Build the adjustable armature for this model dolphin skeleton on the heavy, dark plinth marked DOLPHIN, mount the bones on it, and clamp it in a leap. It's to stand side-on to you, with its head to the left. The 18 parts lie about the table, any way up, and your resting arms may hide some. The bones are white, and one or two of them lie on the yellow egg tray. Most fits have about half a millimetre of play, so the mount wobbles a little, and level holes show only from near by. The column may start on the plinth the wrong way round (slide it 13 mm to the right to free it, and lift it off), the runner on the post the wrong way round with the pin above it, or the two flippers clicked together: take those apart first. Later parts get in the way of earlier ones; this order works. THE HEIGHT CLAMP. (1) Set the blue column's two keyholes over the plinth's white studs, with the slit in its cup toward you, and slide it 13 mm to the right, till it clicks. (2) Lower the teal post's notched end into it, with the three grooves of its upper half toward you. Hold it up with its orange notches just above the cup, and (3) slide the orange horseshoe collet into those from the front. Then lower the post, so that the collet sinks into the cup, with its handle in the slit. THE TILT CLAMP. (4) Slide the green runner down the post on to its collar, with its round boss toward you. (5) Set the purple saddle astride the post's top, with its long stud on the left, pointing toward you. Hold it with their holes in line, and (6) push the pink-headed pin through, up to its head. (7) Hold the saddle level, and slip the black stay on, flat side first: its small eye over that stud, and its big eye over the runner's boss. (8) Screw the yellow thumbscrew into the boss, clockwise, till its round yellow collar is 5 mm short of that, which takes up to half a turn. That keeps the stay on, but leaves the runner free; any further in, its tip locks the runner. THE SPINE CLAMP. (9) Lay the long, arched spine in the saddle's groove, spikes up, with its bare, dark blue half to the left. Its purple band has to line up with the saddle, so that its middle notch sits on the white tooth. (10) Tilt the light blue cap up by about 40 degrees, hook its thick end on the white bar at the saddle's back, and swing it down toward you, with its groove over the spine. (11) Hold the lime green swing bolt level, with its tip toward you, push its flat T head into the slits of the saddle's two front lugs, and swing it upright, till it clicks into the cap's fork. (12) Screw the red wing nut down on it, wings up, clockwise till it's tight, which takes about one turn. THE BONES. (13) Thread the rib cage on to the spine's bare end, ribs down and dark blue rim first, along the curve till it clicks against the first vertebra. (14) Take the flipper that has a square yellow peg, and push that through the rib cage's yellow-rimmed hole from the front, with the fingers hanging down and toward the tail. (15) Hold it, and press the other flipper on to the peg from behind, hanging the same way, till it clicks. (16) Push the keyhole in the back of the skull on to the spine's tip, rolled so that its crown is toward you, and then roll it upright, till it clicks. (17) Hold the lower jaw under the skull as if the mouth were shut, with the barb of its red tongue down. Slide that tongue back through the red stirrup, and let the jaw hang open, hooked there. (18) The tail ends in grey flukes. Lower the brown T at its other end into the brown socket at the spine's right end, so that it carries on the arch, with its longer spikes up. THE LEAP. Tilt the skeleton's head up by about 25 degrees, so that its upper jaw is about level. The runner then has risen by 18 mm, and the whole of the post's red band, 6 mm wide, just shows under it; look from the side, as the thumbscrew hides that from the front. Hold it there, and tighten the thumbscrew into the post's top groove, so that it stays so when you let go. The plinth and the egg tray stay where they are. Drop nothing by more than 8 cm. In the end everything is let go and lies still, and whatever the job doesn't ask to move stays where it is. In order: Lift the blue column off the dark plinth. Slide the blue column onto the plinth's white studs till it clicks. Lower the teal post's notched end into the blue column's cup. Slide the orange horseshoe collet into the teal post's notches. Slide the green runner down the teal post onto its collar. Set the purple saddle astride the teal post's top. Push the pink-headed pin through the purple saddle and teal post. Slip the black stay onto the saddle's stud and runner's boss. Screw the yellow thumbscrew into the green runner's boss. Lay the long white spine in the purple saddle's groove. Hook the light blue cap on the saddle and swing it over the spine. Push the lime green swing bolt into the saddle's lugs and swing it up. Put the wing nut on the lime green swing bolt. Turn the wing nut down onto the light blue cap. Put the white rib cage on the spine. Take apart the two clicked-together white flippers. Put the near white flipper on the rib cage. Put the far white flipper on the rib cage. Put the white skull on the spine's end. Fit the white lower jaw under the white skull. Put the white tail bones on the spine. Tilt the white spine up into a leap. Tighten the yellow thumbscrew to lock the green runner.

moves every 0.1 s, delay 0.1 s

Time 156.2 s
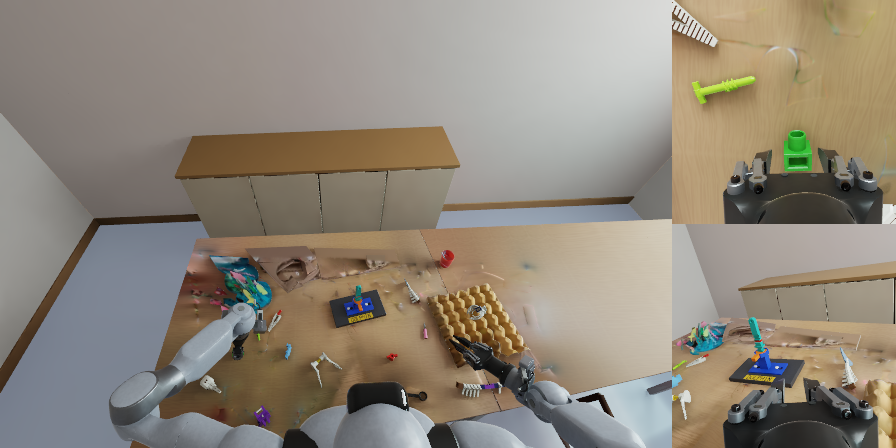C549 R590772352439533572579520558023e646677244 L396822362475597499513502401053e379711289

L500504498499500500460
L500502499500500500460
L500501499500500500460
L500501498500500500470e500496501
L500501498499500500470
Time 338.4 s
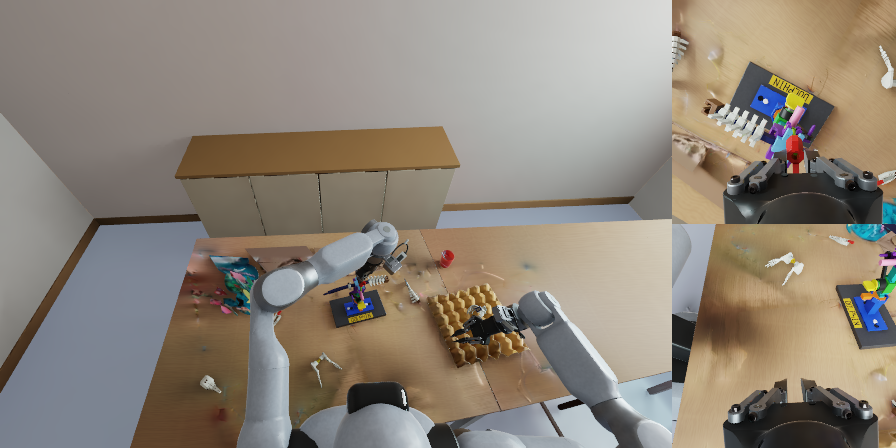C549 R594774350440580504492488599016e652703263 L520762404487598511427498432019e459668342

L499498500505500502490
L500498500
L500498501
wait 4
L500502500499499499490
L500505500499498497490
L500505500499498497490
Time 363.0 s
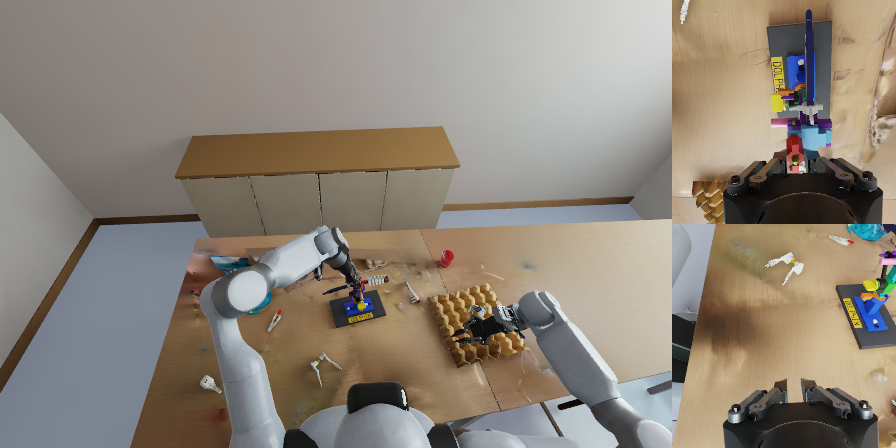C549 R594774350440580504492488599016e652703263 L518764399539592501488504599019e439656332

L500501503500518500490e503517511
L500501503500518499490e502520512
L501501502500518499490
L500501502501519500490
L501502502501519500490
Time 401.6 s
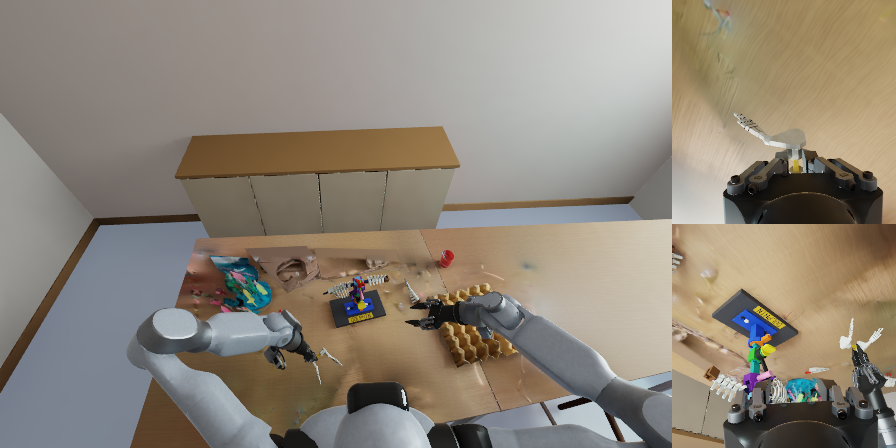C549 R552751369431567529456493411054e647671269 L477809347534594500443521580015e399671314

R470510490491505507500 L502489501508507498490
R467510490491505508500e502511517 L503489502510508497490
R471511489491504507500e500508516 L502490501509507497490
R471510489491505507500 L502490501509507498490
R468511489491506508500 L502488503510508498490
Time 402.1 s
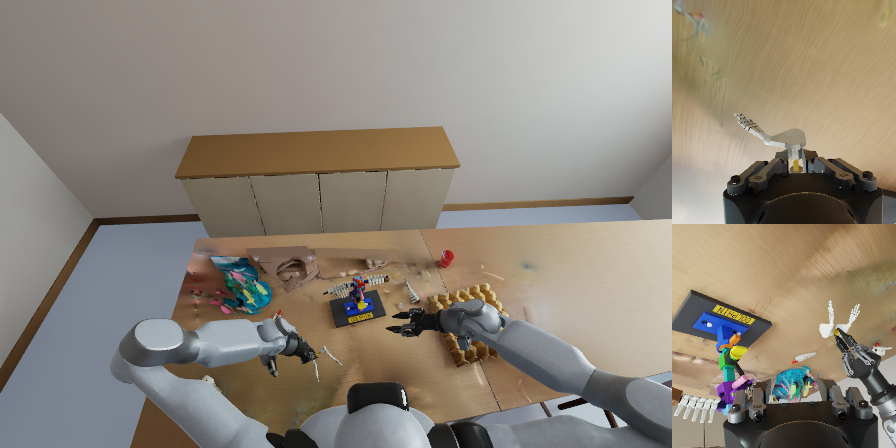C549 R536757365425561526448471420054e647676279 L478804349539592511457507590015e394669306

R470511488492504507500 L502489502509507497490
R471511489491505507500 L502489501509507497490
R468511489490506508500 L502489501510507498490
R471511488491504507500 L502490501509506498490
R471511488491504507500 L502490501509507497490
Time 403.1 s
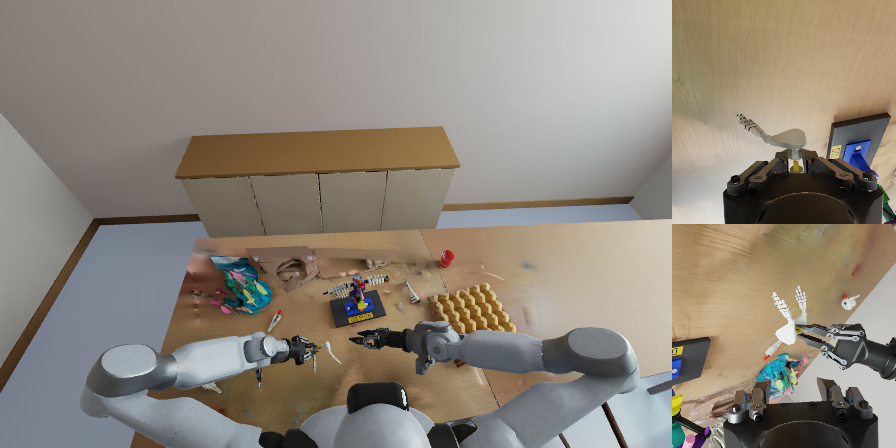C549 R508767358416547527447436445054e638677305 L479795351551581529481478596015e386670292

R473511492494503505500 L502490502508506497490
R474511497495503504500 L501491502508506498490
R477510498496502503500e486517524 L500492502507505498490
R482508500497502502500e490517517 L501493502505504498490
R488505500 L500496502503502499490
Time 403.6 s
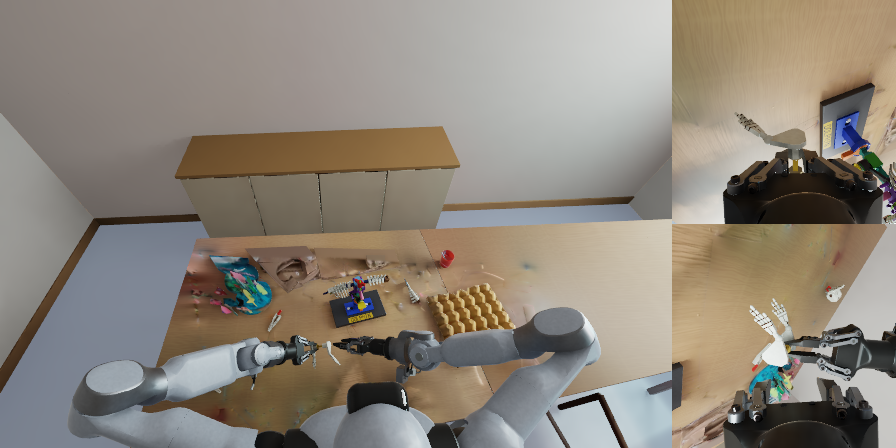C549 R496773355414543527450427454054e630683319 L480790352557575534490466593015e382673285

R495502500 L499493503506504499490
L500490504509507498490
L500491504509506498490
L498495504505503499490
L499495502504502499490e495509489
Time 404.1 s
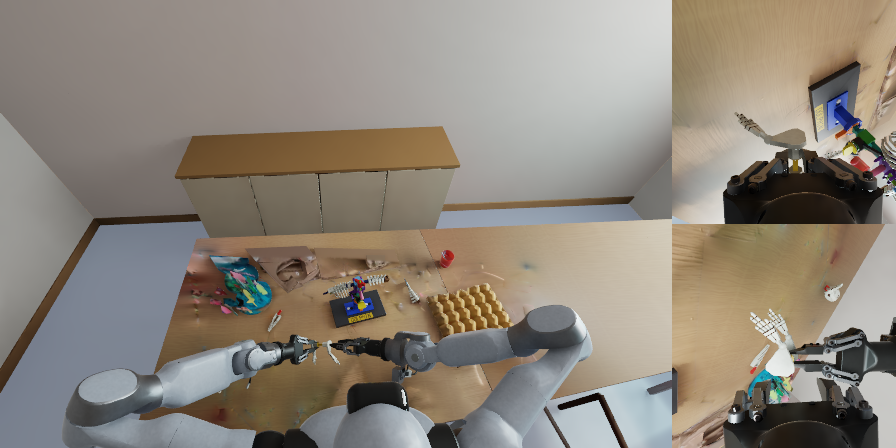C549 R493774355413542527450426455054e629685322 L480787353563569536497455589015e380674281

L499494503506503499490e494510488
L500494503506504499490
L500494503505504499490
L499493504505504499490
L499496503504502499490
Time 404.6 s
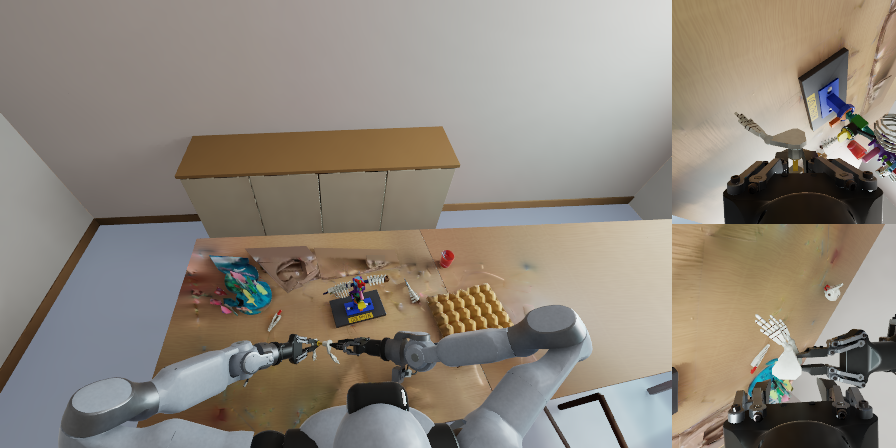C549 R493774355413542527450426455054e629685322 L481785353567564538502448585015e378677277

L498498503
hold
hold
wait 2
R494504502499500501500
R490507503
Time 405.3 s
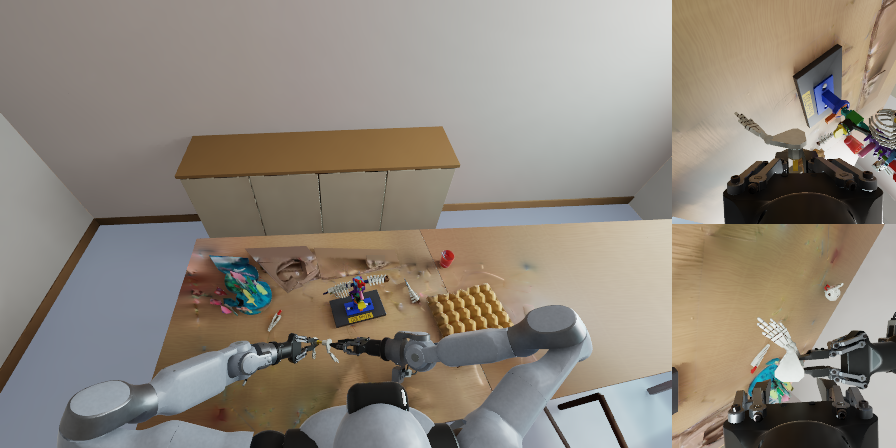C549 R493774355413542527450426456054e629686322 L480784354567563539503445584015e378678276

R489507501
R492505500499500501500
R493504501
R493503501
R493502501
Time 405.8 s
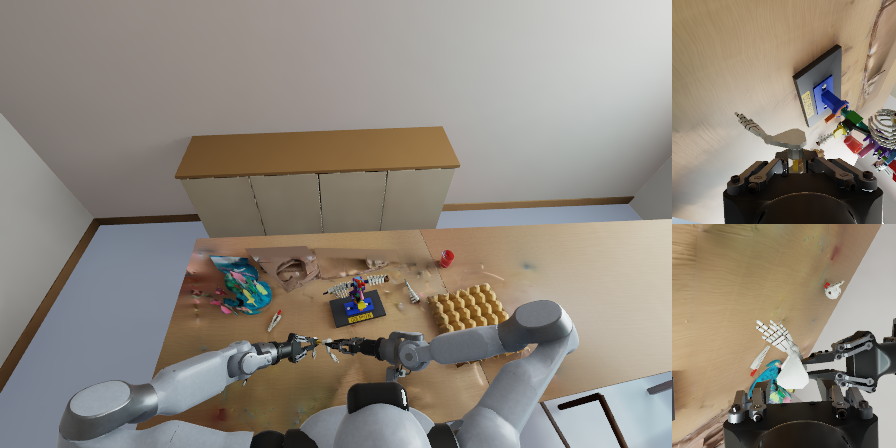C549 R489777356413541527451424457054e625688327 L480784354567563539503445584015e378678276

R495503500
R495503501
R494503501
R496502500
R498501499500500500460
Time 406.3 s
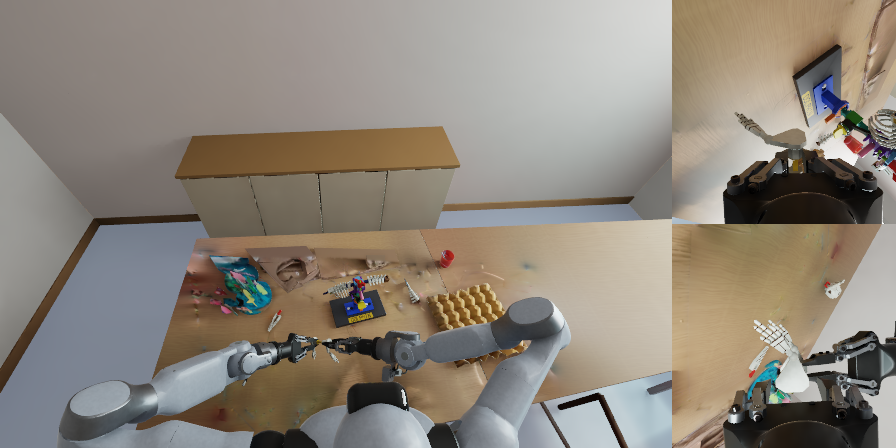C549 R487778357413541527451424457054e622689329 L480784354567563539503445584016e378678276

R499500499500500500460
R499500499500499500460
R499500499500499500462
R499500499500499500462
R499500499500500500462
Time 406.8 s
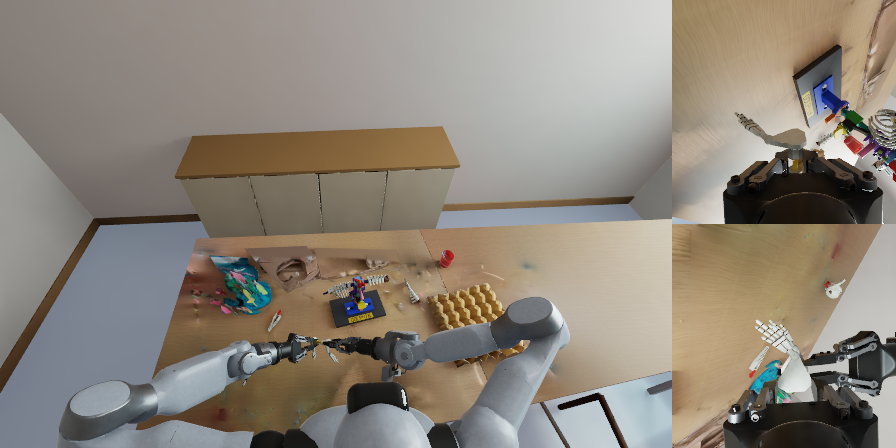C549 R486778357413541527451424457038e622690330 L480784354567563539503445584016e378678276

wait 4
L500500500500500500514
L500500500500500500512
L500500500500500500510
hold
hold
hold
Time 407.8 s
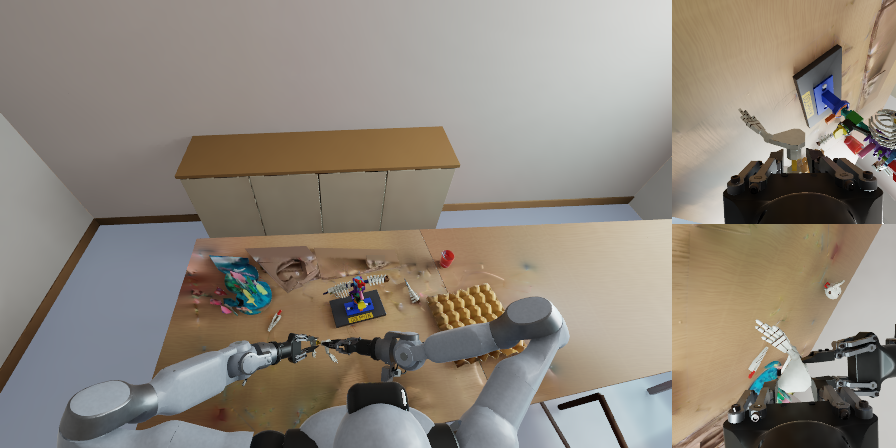C549 R486778357413541527451424457038e622690330 L480784354567563539503445584026e379676276

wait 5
L492493495
L484486490
L482483489
L485486492496501501500e532432522
L489498493495502504500e519465513
L495500499
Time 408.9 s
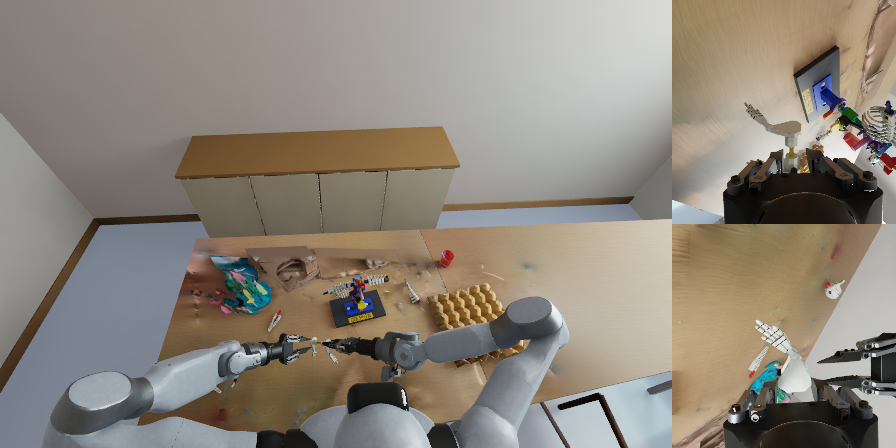C549 R486778357413541527451424457038e622690330 L474777351568564536504447585026e385660276

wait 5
Le496505496
hold
Le496505496
Le496505496
Le496505496
L500499501495493499495
L500497501490487498495
L503496499489486498500
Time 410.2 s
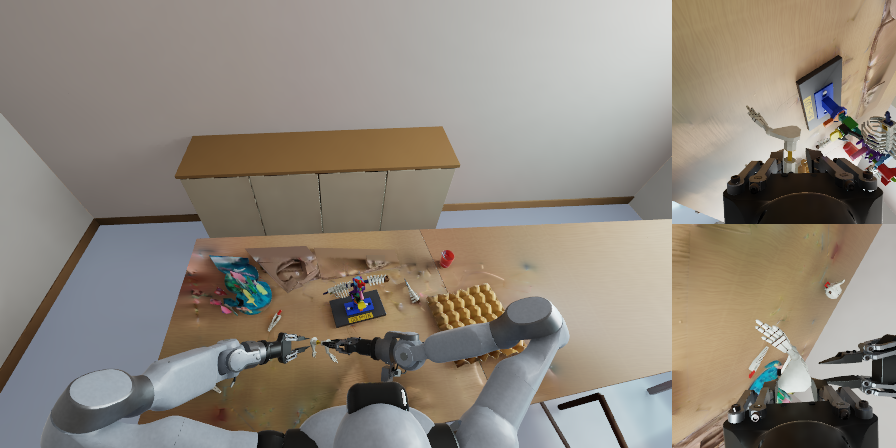C549 R486778357413541527451424457038e622690330 L473777351565566537498453588024e387658276

L503496499489485498500
L503496499489485498500
L503495500489486498500
L503495500489486498500
L503495501490486498500
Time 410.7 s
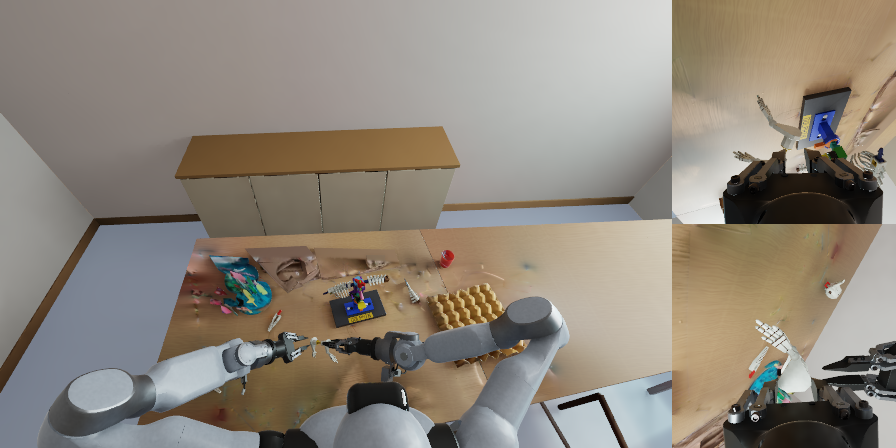C549 R486778357413541527451424457038e622690330 L473775351556573540470473592022e390653275

L503495501490486498500
L503495501489486498500
L503494501490486499500e496504496
L503494502490485499500e494507496
L505494502490485497500
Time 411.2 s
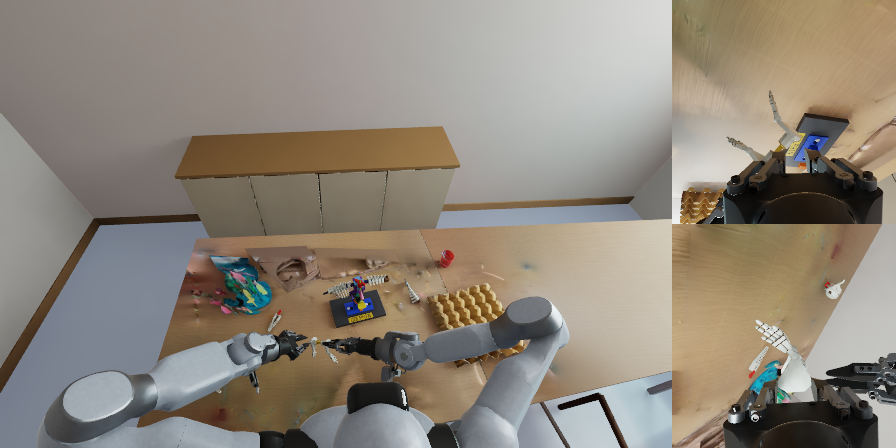C549 R486778357413541527451424457038e622690330 L474774351547580538444493583022e391651275

L504495502490486498500
L502496501489486498500
L502495503489486498500e502499507
L500496504490485499500e503498509
L502495504490485499500
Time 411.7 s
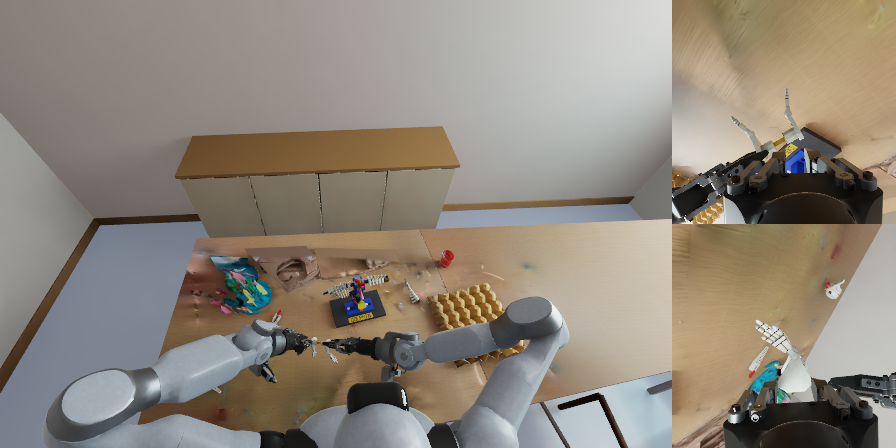C549 R486778357413541527451424457038e622690330 L475771352540586533423511563022e392650277

L501496503489486499500
L500496505490486499500
L501501506494490499500
L502505505497495500500
L502507503498497500500
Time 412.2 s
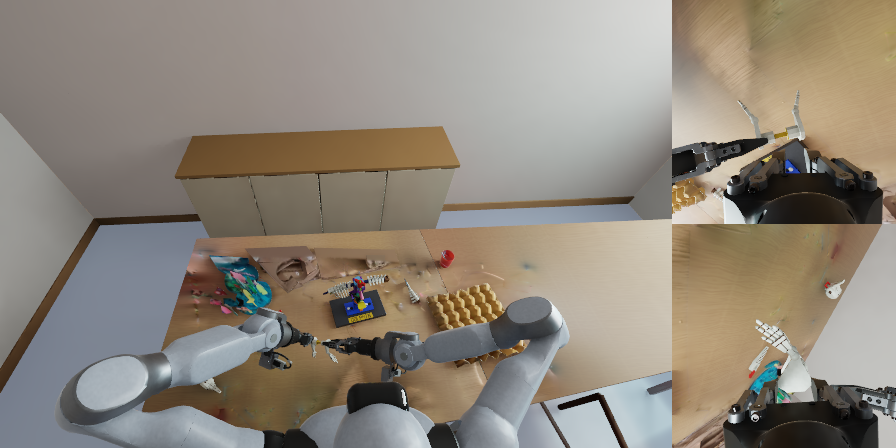C549 R486778357413541527451424457038e622690330 L476770353535590527412522542022e396646282

L502505504499498500500
L502505504499498499500
L502505504498497499500
L502505504498497500500
L501503504
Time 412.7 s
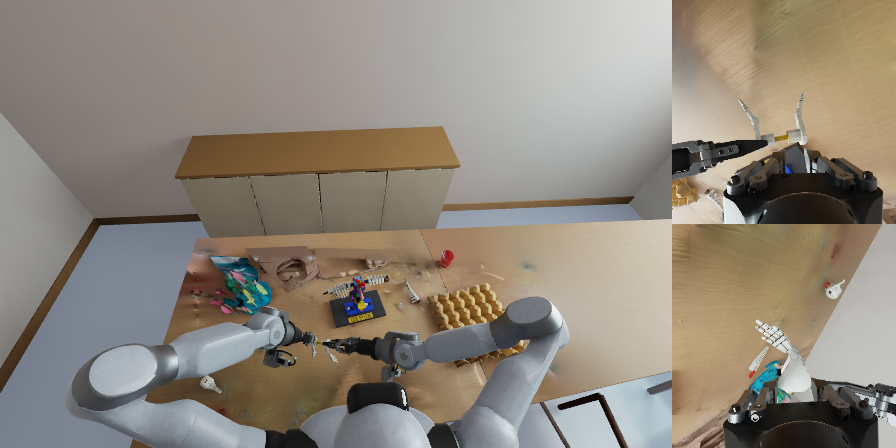C549 R486778357413541527451424457038e622690330 L477773354534591525410524537022e398646287

L500501503
L499500502
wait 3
R500500499508497499490
R501500499516495497490
R501501496518495496490
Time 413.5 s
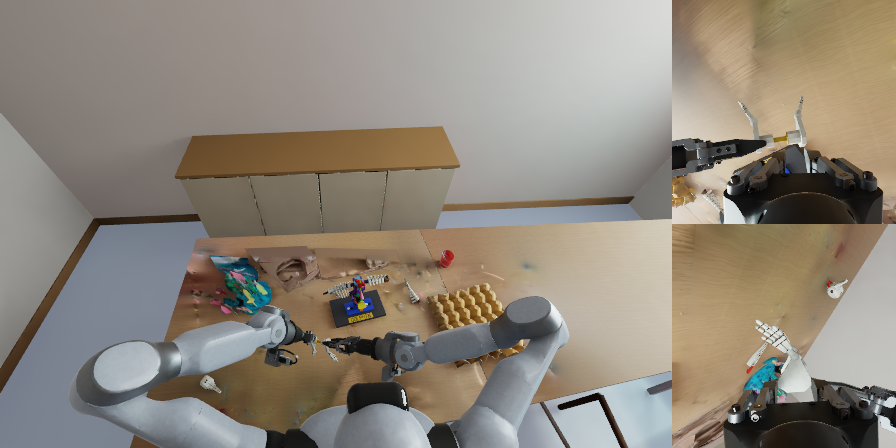C549 R486778358413540529451429450038e621690330 L478773354534591525410524536022e399646288

R500500495518494497490
R501501495518494497490e502509500
R502502497518495496490e506514498
R501501496517495497490
R499499496517494498490
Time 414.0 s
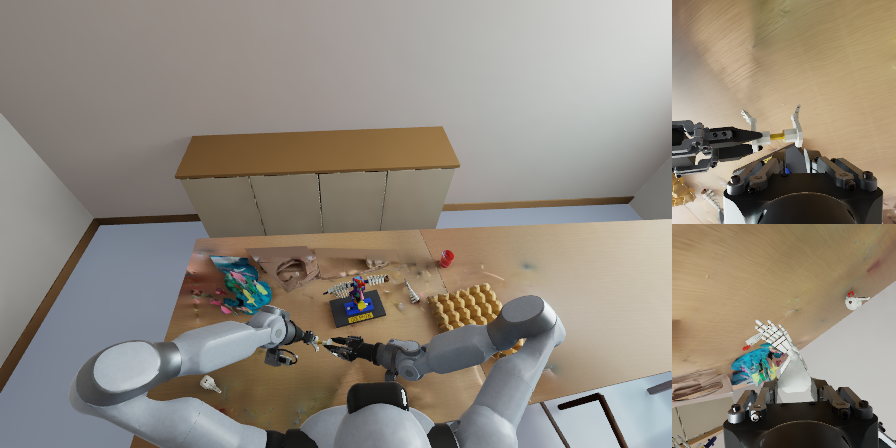C549 R487776357412535533453454424038e620691331 L477773355534591525410524536022e399646288

R501502496517494497490e505514498
R502502498518495496490e511520494
R502502499518496497490
R500501498518495497490
R501502497517495497490e505514496
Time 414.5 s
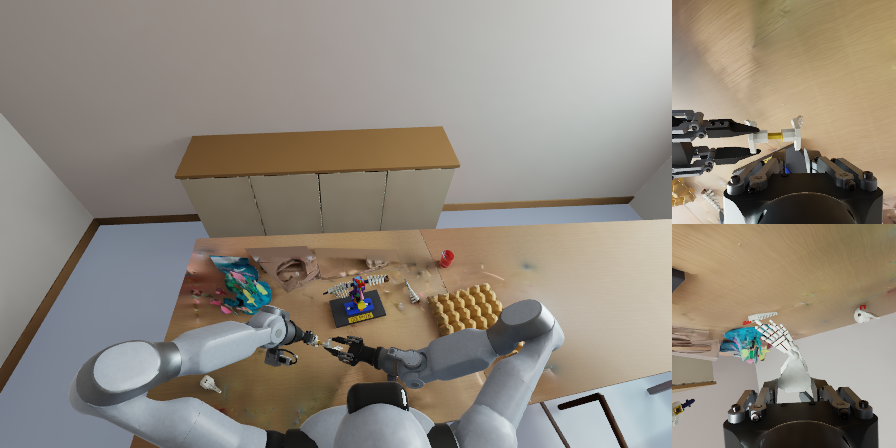C549 R486774356411528535460489409038e622697331 L477773355534591525410524536022e399646288

R501502497517495497490e509517493
R502502500518496497490
R500501499518495497490
R501503498518495496490
R501503498518495496490e505511496
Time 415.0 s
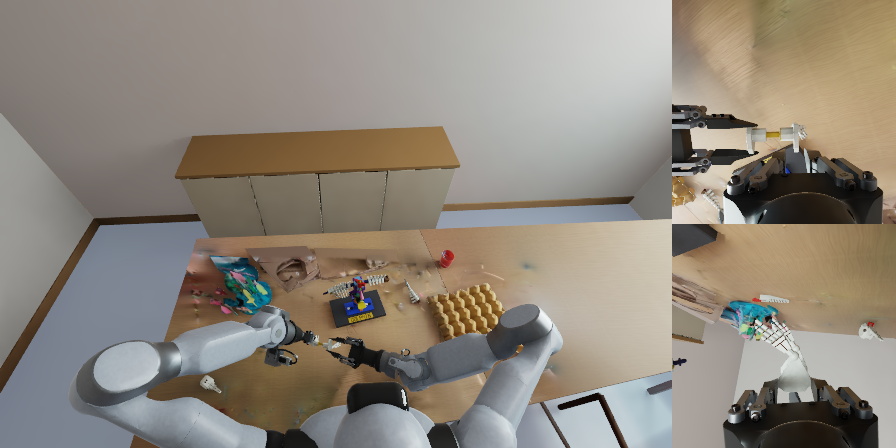C549 R486773354409521535469522407038e623701330 L477773355534591525410524536022e399646288

R501503498510497498490e506510495
R501501501
hold
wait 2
L502507502
L504512504500500501500
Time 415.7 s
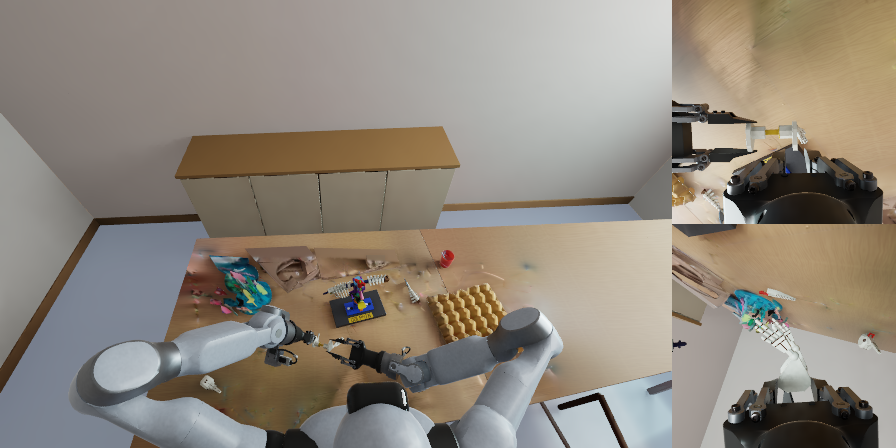C549 R486774353408519535472531409038e624704329 L478774355534591525410524536022e399646289

L504514503
L503509502
L502508501
L502506502
L502506501
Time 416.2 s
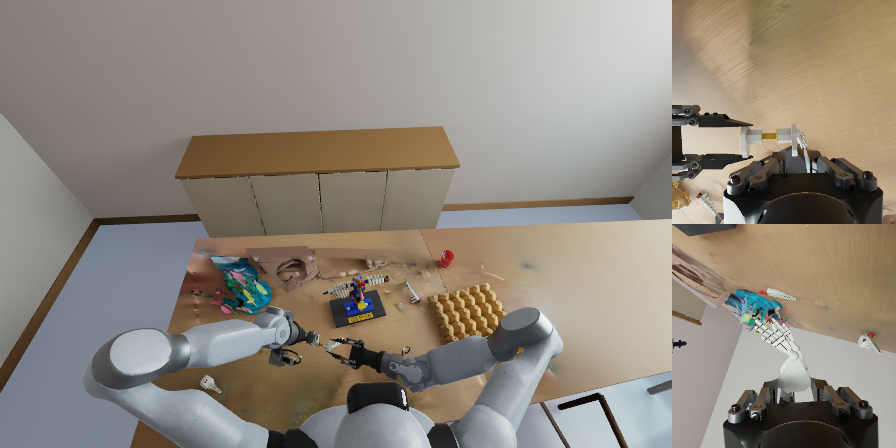C549 R486773353408519535472531409038e624704329 L479779356533591525409523536022e401647295

L502506502
L502506501
L502505501
L502504501
L501502501500501501478
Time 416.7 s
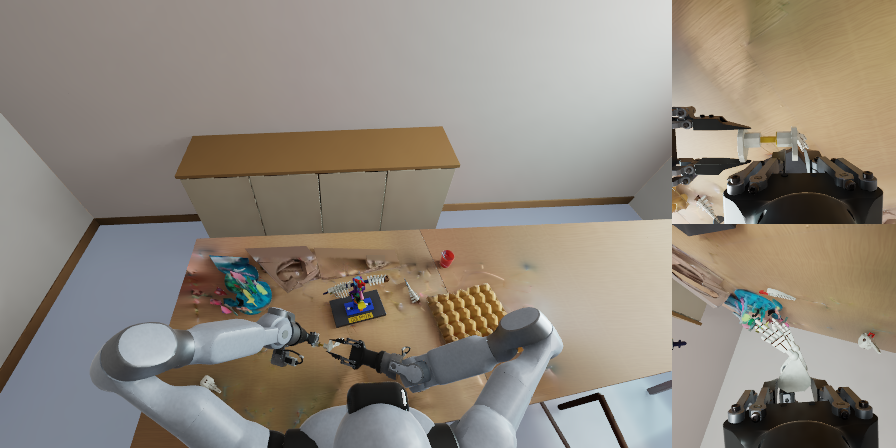C549 R486773353408519534472531409038e624704329 L480782357533591525409523536022e402649298

L501500500500501501478
L501500500500500500487
L500500499500500500495
L500500499500500500495
L500500499500500500495
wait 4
R503500499 L498500500
R505500499 L496501501
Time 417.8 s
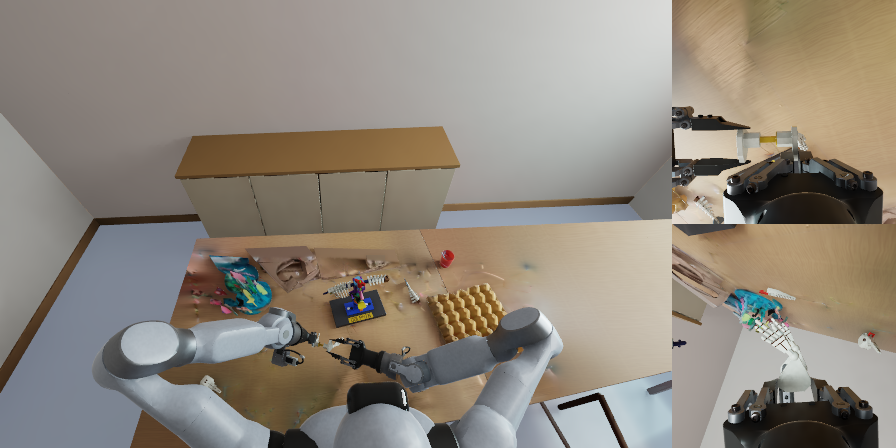C549 R486773353408519534472531409038e624704329 L480782357533591525410523536006e402649299

R507499498 L493502503
R508499499 L489502504
R508500499 L486503506
R508501500 L486503506
R504500499e508502492 L495501503
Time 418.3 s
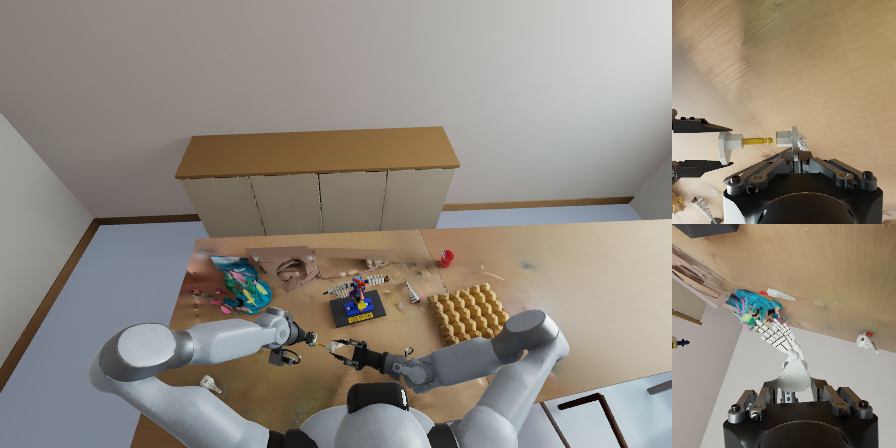C549 R489773352408519534472531409038e627703327 L477783358533591525410523536006e401649298

R504499499e508502492 L496500504
R505499499 L495500504
R504499499 L495500503
R502500499 L497500502
L499499502
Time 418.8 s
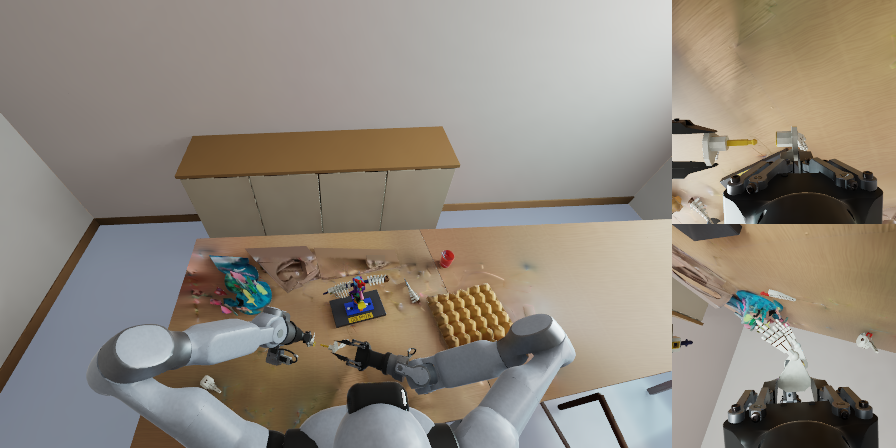C549 R491773352408519535472531409038e629703324 L476783358533591525410523536006e400650297

L500499502
L500499502
L499499502
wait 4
L502487508502503500495
L504474515504505500495
L505467520505505500495
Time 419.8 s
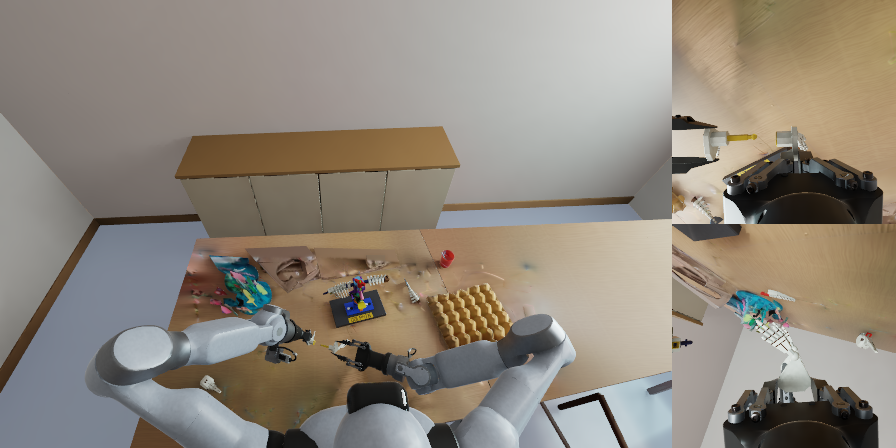C549 R491773352408519534472531409038e629703324 L476780360533591525411522539006e400649296

L505468520505505500495
L504468521506505500495
L504469520506505500495
R500492514500503500490 L505472523505508500495
R500485527501507501490 L506475527506510501495
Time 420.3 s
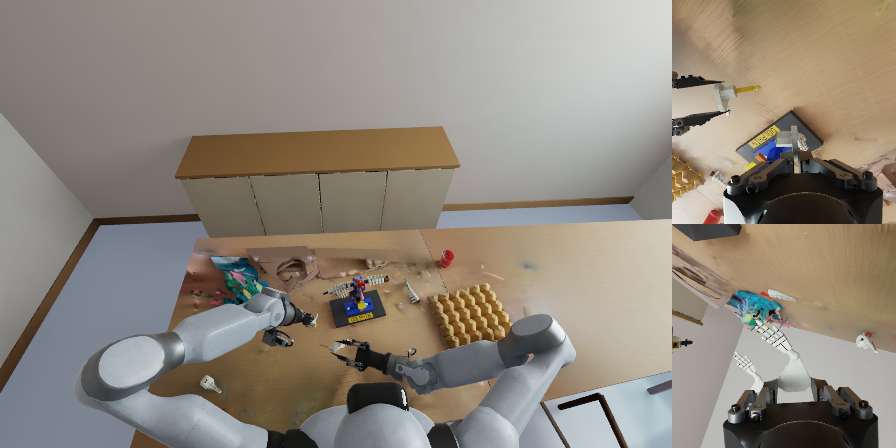C549 R491772353408520535472530409038e629703324 L478765369537588529415519550006e401645291

R499480532502508502490e503502497 L505476529506509501495e512491506
R498481531501508502490e503504497 L507481527505510501495e516490510
R499481532501509502490 L505484529505511502495
R499483530502509502490 L505488527504510502495
R499484531502511502490 L506491529503511503495
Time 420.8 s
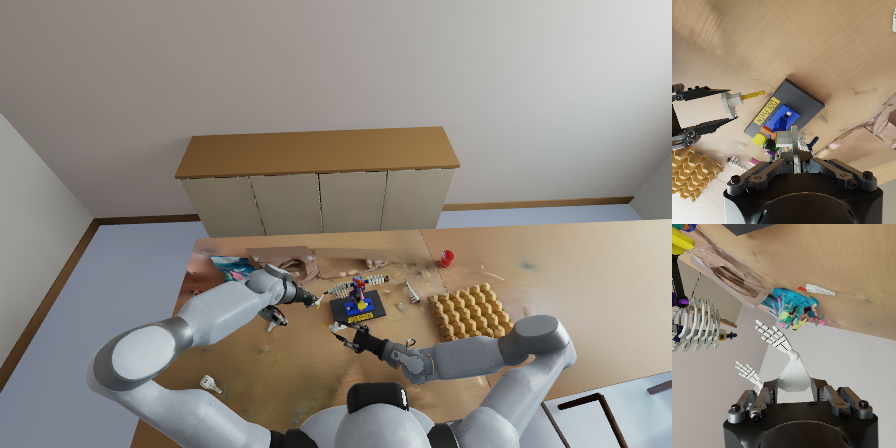C549 R492763369415516550456531416038e629703324 L482754383541586530428511568006e408641296

R499484534502514503490 L508494532503514503495
R498489523502510502490 L505496526502510502495e520497521
R499492520502511502490e491515508 L505500528502510502495e523498525
R501492527502515503490e487521511 L506504532502515504495
R498495516501510502490 L503504524501509503495
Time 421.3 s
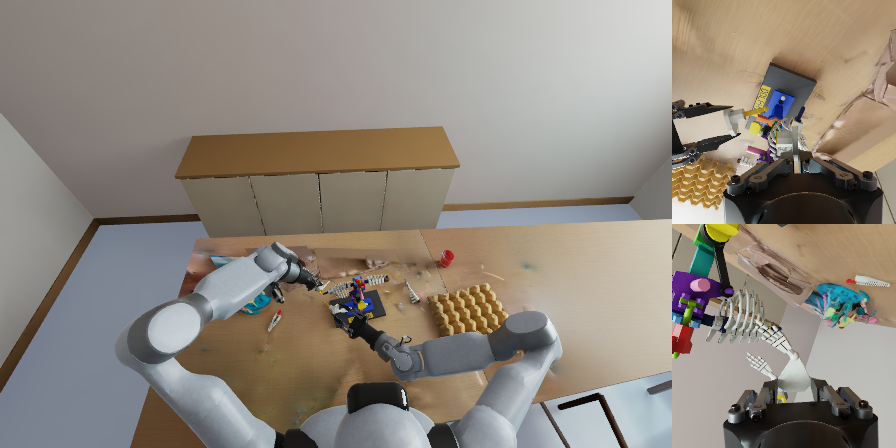C549 R493757382427511567439532428038e625707328 L485752394543587523443506582006e416641305

R499498512501510502490 L504507524500508503495
R502499516501514503490 L508513527500513505495
R498500510501509502490 L506511524500510504495
R499502507501509502490 L505514522500508503495
R502504508501513502490 L505521525499511504495
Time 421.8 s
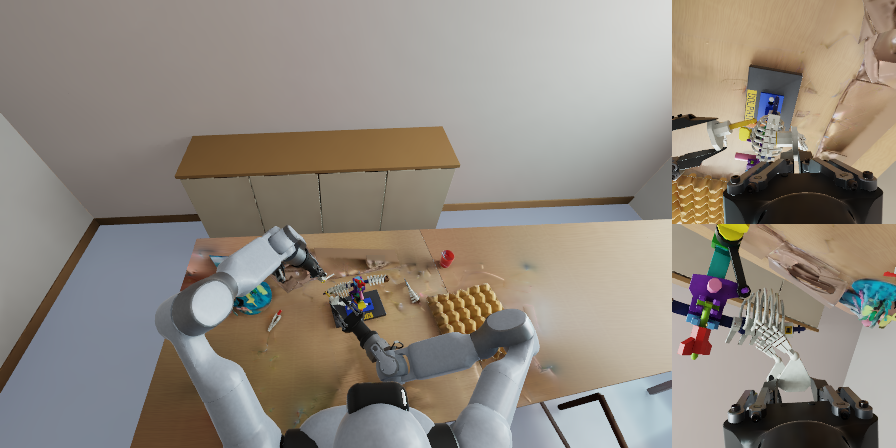C549 R494756388441506580425531442038e617716334 L487757406541590516459503591006e426647319

R499505504501511502490 L506522521499509504495
R499506501501510502490e486538498 L504523521500507503495
R501509500501511502490e486547492 L505527520499508503495
R502512498500512503490 L505531519498508504495
R501507500501507502490 L503519513499505503495
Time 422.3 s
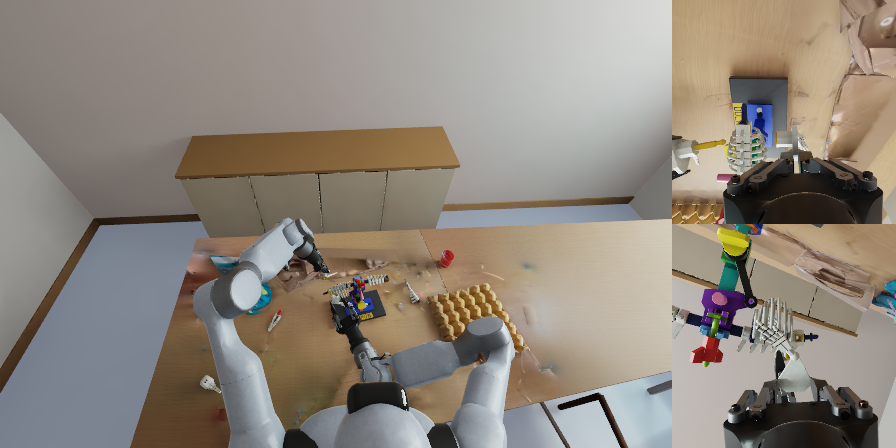C549 R496758389458502591413529459038e608732334 L489769415537593507475503597006e436656332

R500511494501506502490e491537486 L503511501500503502495e497512506
R503515490501509502490e490551476 L504509493e491507501
R502521487499509502490 L509511489499502500495
R502514492500508501490 L506511490499503501495
R502510495500506501490e496536471 L504507493
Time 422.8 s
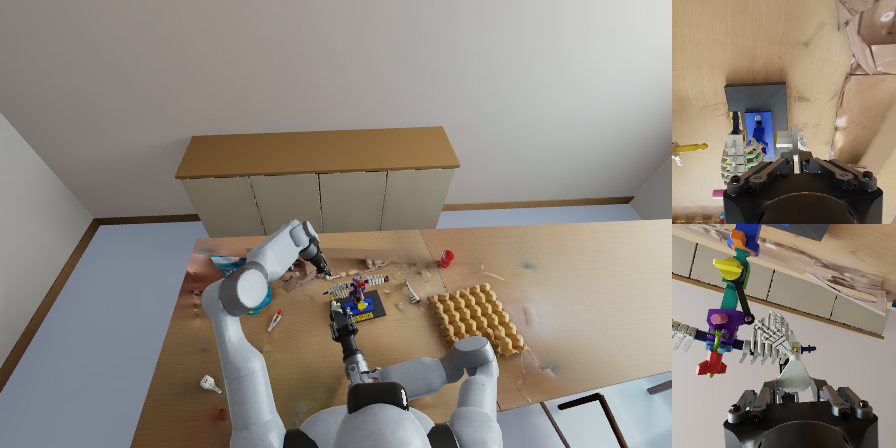C549 R496764385470499595408527472038e602750327 L491774415534594505479502598006e437662335

R501509501499504501490e496527477 L503504496
R500508505499503500490 L502502498e493507501
R500505506500503500490 L501501499e491508501
R499504505501503501490e495518483 L502501498
R499504505e496522477 L502502498
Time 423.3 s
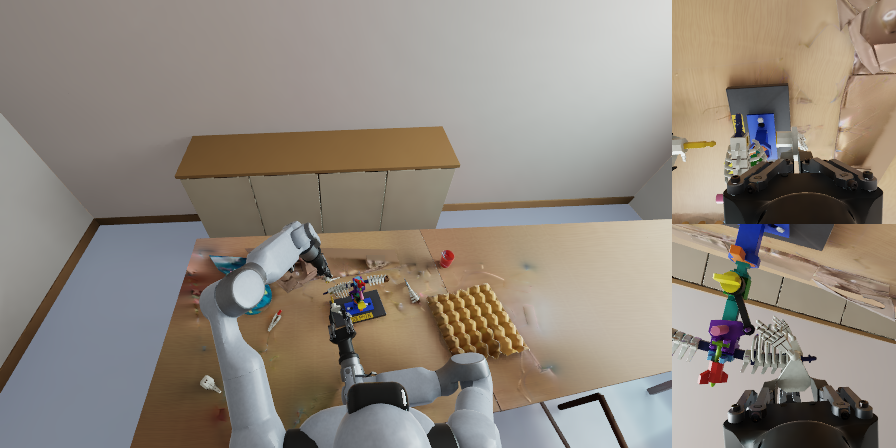C549 R496766385476498597406526477038e599761319 L491775414533594505481502598006e436663335

R501508505499503500490
R501505506499503500490
R500503504e496513485
R500502502e498512485 Le494506501
R502504500 Le495505501
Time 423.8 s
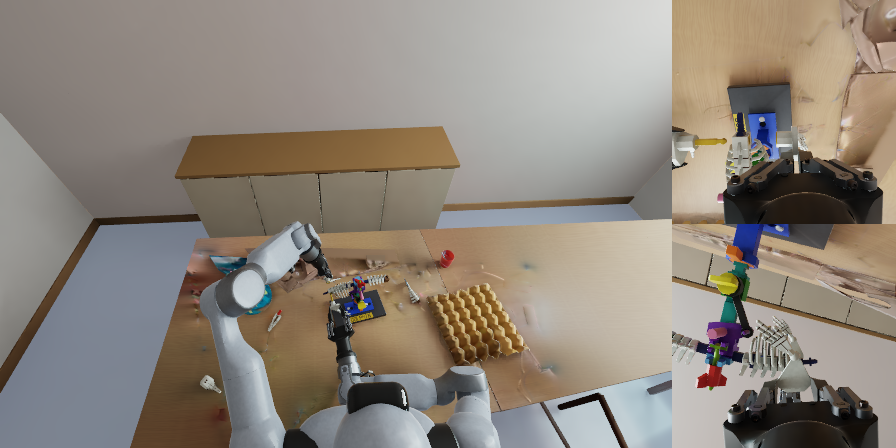C549 R496768387478498598406526480038e598768312 L491776414533594505481502598006e435663335

hold
hold
hold
hold
hold
